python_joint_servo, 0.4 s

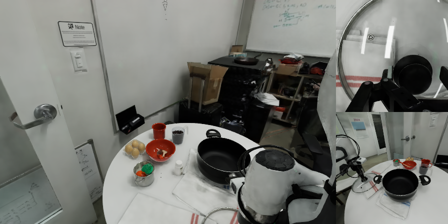R joints 25 56 0 -127 13 181 12, 417 174 48, -3 0 -100, 0 100 0, 71. Camera 449 519 631, 53 -71 -46, -80 -60 1
arm.servo_j([0.428, 0.977, 0.003, -2.217, 0.227, 3.163, 0.208])
arm.gripper.move(0.071)

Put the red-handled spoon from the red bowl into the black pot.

arm.servo_j([0.428, 0.966, -0.007, -2.221, 0.226, 3.163, 0.206])
arm.gripper.move(0.070)
